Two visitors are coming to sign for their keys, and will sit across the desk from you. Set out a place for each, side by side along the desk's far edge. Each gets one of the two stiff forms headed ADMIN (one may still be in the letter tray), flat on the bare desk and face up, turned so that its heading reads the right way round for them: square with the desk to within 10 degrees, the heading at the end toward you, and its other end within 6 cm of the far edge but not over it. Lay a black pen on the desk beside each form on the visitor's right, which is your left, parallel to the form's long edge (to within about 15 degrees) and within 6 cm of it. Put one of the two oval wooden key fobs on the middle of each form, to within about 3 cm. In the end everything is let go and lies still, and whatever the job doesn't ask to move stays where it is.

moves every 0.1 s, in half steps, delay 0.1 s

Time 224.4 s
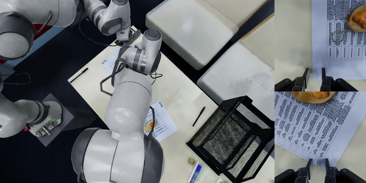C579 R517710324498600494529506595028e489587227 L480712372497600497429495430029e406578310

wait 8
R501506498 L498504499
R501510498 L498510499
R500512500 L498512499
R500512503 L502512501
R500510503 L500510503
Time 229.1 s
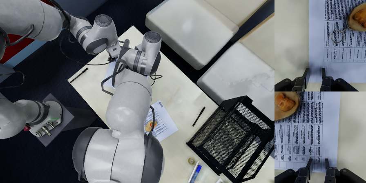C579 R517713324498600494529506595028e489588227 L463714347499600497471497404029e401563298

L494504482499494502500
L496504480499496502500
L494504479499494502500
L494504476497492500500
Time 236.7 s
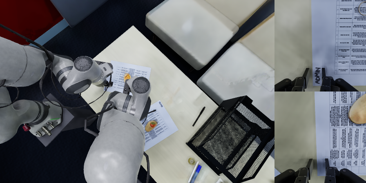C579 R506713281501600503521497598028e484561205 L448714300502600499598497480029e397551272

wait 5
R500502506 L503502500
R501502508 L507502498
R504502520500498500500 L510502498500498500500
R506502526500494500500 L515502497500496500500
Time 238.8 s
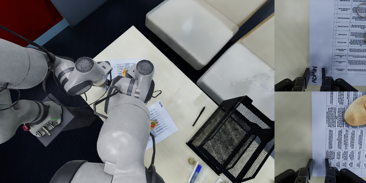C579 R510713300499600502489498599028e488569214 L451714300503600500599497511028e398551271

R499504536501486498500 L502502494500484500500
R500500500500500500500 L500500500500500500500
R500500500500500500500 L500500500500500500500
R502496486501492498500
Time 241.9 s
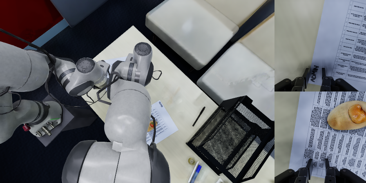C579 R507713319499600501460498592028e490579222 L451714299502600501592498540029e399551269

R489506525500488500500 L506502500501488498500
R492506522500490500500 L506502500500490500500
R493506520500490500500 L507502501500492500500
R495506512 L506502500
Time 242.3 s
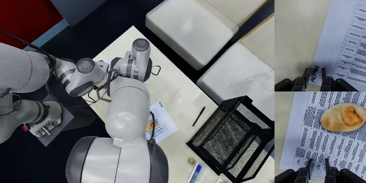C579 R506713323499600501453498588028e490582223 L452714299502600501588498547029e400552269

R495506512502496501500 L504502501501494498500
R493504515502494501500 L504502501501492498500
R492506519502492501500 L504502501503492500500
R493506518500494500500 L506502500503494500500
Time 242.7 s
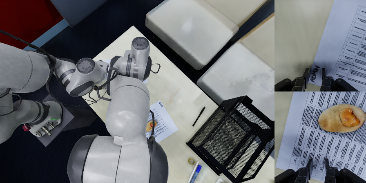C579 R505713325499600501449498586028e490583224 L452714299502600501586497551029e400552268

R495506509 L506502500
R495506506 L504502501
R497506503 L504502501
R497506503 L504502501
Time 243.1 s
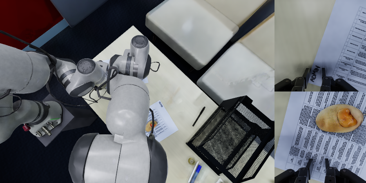C579 R505713326499600501449498586028e490583224 L452714299502600502586497551029e400552268

R497504503 L504502501
R497504503 L504502501
R497504503 L504502501
R497504503 L504502501
R497484503 L504502501
R497462503 L504502501
R517464499 L504502501
R535480496 L504502501
R549504497 L510502501
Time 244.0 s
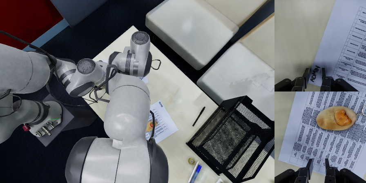C579 R508707326499600501449499586028e491582223 L452714299502600502586497551029e400552268

R546504502 L516502500
R541500504502502501500 L527502499
R541500501 L534502497
R544500501 L537502500
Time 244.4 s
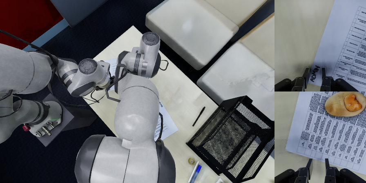C579 R518708326499600502450498586028e495583223 L456714299502600502586497551029e402552268

R543500502 L534502500
R541500501 L533504502
R541500501500502503500 L533504502
R544500501 L536502501
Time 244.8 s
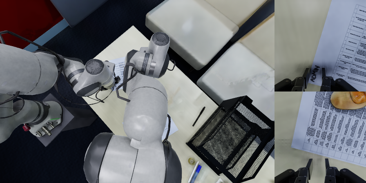C579 R526708326499600502450498587028e498584223 L461714299502600502586497551029e404554267

R546498502 L536502501
R543500502 L534504503
R540502502500502500500 L531504503
R541500501 L533504504
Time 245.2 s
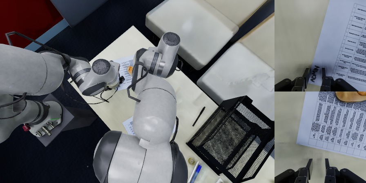C579 R537708326499600502451498587028e503587223 L468714299502600502586497551029e407555267

R544500501 L536504504
R538508501 L536504504
R530516502 L533504504
R510514503 L533502504
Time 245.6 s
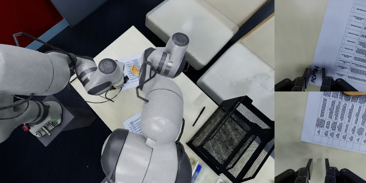C579 R546709325499600502452498587028e506590223 L475714299502600502586497551029e410557267

R502502504 L533504504
R497496503 L535504506
L533504507
L533504507
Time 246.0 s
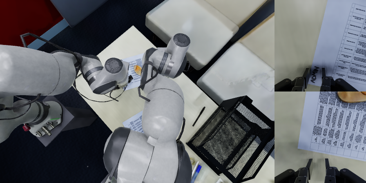C579 R546710326499600502451498587028e506591224 L480714300502600502586497551029e413559267

L533504507
L533504507
L533504507
L530504507
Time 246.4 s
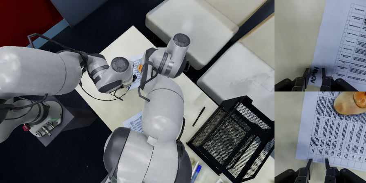C579 R546710326499600502451498587028e506591224 L487714301502600502586497551029e416561267

L528504508
L522504505
L513504503
L512504505
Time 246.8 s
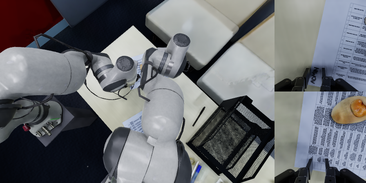C579 R546710326499600502451498587028e506591224 L490714302502600502586497551029e418563267

L516504506
L520504507
L519504506
L512504505
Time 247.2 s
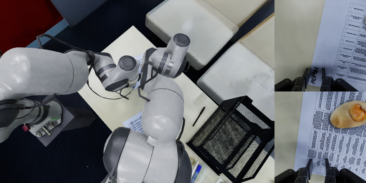C579 R546710326499600502451498587028e506591224 L493714302502600502586497551029e419564267

L507504504
L503504503
L503504503
L503504503
L503504503
L503504503
L503504503
L503504503
R507500485500508500500 L503504503
R515502470500514500500 L503504503
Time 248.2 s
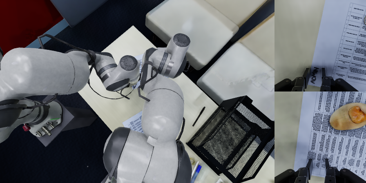C579 R546710325499600502453498588028e506590223 L493714302502600502586497551029e419564267

R517502465500516500500 L503504503
R510502472502514501500 L503504503
R507502480502510501500 L503504503
R507502482500508500500 L503504503
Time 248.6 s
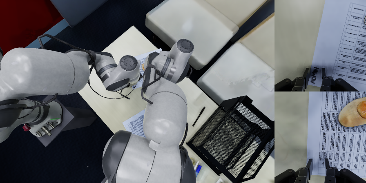C579 R549710318498600502462497593028e506587221 L493714302502600502586497551029e419564267

R505500488 L503504503
R502500491500504500500 L503504503
R503502490500506500500 L503504503
R505506488500506500500 L503504503
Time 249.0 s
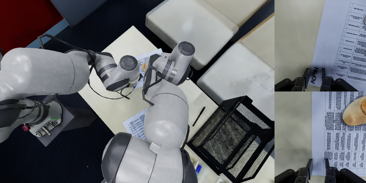C579 R550710316499600502466498594028e507585220 L493714302502600502586497551029e419564267

R505506488500506500500 L503504503
R505504491 L503504503
R504500495 L503504503
L503504503
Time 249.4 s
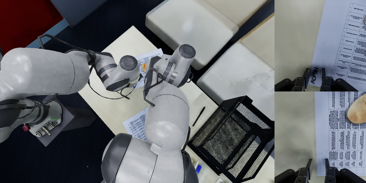C579 R551711314499600502469498595028e507584220 L493714302502600502586497551029e419564267

L503504503
L503504503
L503504503
L503504503
L503504503
L503504503
R499504502 L503504503
R500506503 L503504503
R503508503 L503504503
R505508504 L503504503
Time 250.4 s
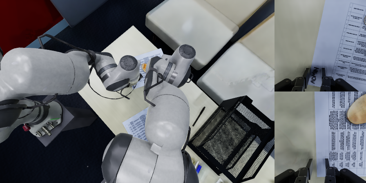C579 R551712314498600502469498595028e507585220 L493714302502600502586497551029e419564267

R503508503 L503504503
R500508503 L503504503
R502508501 L503504503
R502506501 L503504503
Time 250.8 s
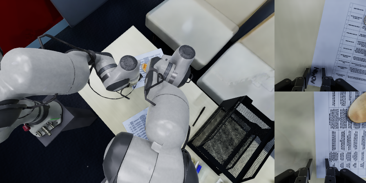C579 R551713314498600502469498595028e507586221 L493714302502600502586497551029e419564268

R502508501 L503504503
R502512501 L503504503
R502514501 L503504503
R500500500 L503504503
L503504503
L503504503
L503504503
R500502500 L503504503
R500504500 L503504503
R500504500 L503504503
L503504503
L503504503
L503504503
L503504503
L503504503
L503504503
L503504503
L503504503
L503504503
R499504504 L503502503495498496500
R498504506 L503502503491498495500
R494504516502498501500 L503502503488500492500
R493504523502496501500 L502502504491500492500
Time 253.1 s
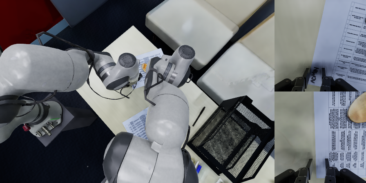C579 R551713315499600503468497595028e507586221 L494714302505600496585498552029e418564270

R491504529500490500500 L502502504491500492500
R490504528500488500500 L502502501491500492500
R484506534500486500500 L502502501490500494500
R484504531500486500500 L500502500490500494500
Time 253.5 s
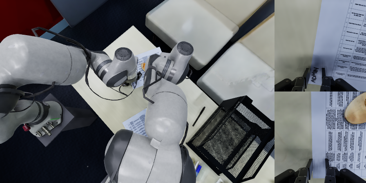C579 R549713320499600503460497592028e507589223 L494713303509599489585497552029e417564274

R483504533500486500500 L501500498490500494500
R481506531502486501500 L501500498490500494500
R483506530500486503500 L501500498490500494500
R484504528500486500500 L501500498491500492500
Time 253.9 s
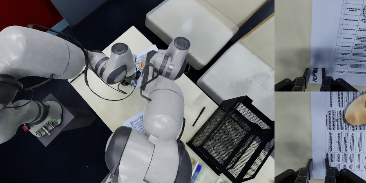C579 R547713326499600503450497587028e507593225 L494713303513597482585498553029e415564278

R483504530500486500500 L501502498494500495500
R481504529501486498500
R480504527501486498500
R480504527501488498500
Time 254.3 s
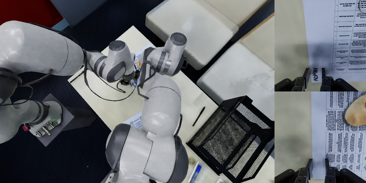C579 R544713331500600503441497581028e506596226 L494713303516597479585498553029e415564280

R484504518502494501500
R487506515502494501500
R488506514503490500500
R484506518501490498500
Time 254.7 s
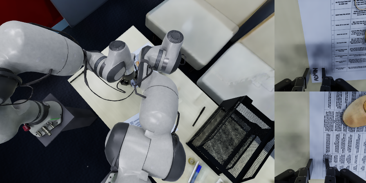C579 R542713334500600504436497577028e506598227 L494713303516597479585498553029e415564280

R488506514e510512501
R491506511500496500500e511510499
R490506512502496501500
R486506514503494500500
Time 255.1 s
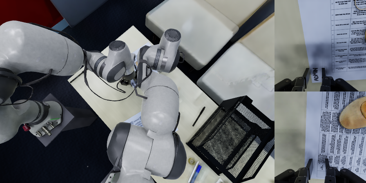C579 R540713336501600505433497574028e506599227 L494713303516597479585498553029e415564280

R484506515504492498500
R491506508
R496506502
R496506502
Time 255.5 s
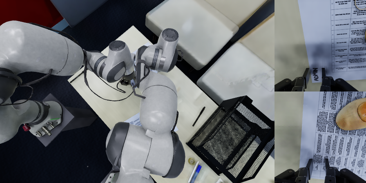C579 R539713338502600506431497572028e506599227 L494713303516597479585498553029e414563280

R496506502
R496506502
R496506502
R496506502
R496506502
R496482502 L503486500
R496458502 L503472500
R501456483499510502500 L502458501
R505470463497518503500 L496456505
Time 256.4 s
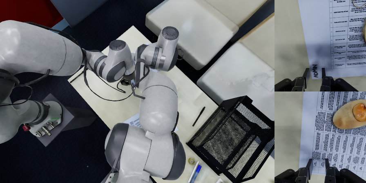C579 R538707338502600506433497574028e505595226 L494709302516596479585497552029e413562279

R508496444497526503500 L496476505
R508500438499532502500 L499492502
R509498434499532502500
R509496434500532500500 L500498506
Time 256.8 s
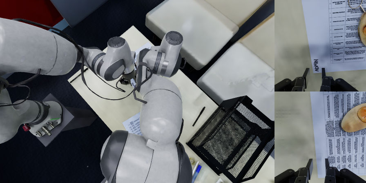C579 R540706325502600504451497587028e505586221 L494706302515597479585498552029e411560278

R509498434499534502500 L512496513504512498500
R509498434499534502500e502458470 L524496518506526500500
R508496436499532502500e502462470 L533498517507532501500
R510496435500532500500 L531500519507532501500
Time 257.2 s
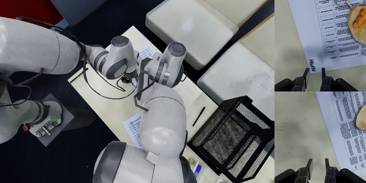C579 R543706311502600503474498597028e504577216 L498706304512597480593496538029e413562279

R509498437499532502500 L528500516507530501500
R506498437499534502500 L527500518506530502500
R509498437499534502500 L530498520507532501500
R510496435500532500500 L531498519506532500500
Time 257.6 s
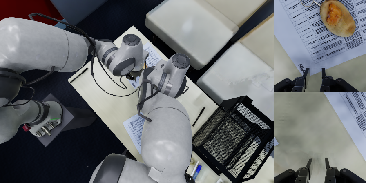C579 R545706298501600501499499600028e504570210 L504706307508598483599495514029e417566280

R508496436499532502500 L530498517506530500500
R508496436499534502500 L529500519506532502500
R508498438499534502500 L530498517507532501500
R509498437500532500500 L530498517507530501500
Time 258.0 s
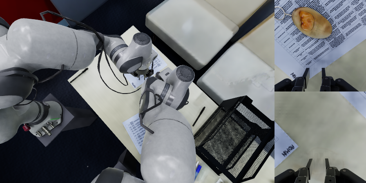C579 R547706284501600500524500597028e502565205 L510706311503599486599495489029e421570282

R509498437499532502500 L530498517507530501500
R509496437499532502500 L530498517506532502500
R509496440499534502500 L531498519506532500500
R508498438500534500500 L530498517506530500500
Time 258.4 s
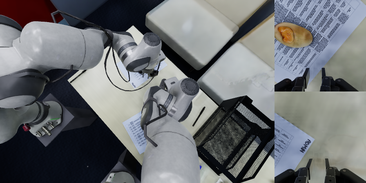C579 R549706270500600499548501588028e501560200 L516706314500600490594496465029e425575282

R508498436499532502500 L529498519507530501500
R509498437500532503500 L530498517507532501500
R509496440500534503500 L533498517506532500500
R511496438500534500500 L530498517506532500500
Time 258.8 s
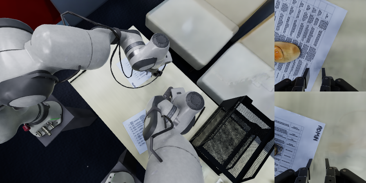C579 R551706257498600498568502573028e501557194 L522707317499600495583498444029e428579283

R508496438499532502500 L530498520507532501500
R508496438499532502500 L530496517507530501500
R510498451499528502500 L527498515506530502500
R510498461500524500500 L522498514504532501500
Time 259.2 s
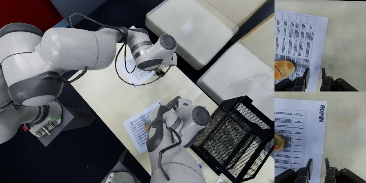C579 R553706244497600498583504555028e500554190 L528707320497600500567502425029e431584284

R516498469500512500500 L518506513503520500500
R522498468 L512510510501506498500
R523498473 L508512509
R517498480 L509508508501502498500
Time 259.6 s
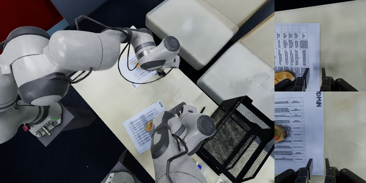C579 R557706237497600498586504551028e501553187 L531709321497600502560503420029e433587285

R508498491 L506502505
R505502494 L503500503
R508506494 L503496503
R511510491 L502496504
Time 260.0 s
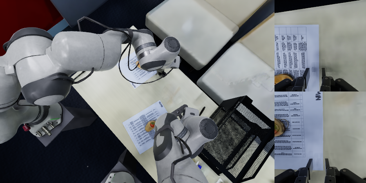C579 R558706235497600498586504551028e502553187 L531710322497600502559503419029e433588285

R511510493 L502496504
R510508495
R510508495
R505506497
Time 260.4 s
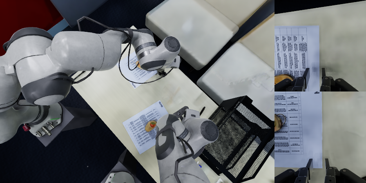C579 R560708233497600497586504551028e503554188 L531709322498600502559503419029e433588285

hold
R500498506
R502498504
hold
